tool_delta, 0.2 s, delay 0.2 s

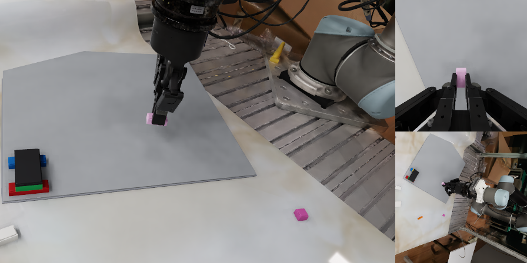R 31 364 487, -1 100 -3, -15 3 99, 15. Camera 427, 16 61 78, 97 -25 0

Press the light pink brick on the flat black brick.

R526486494502502497485
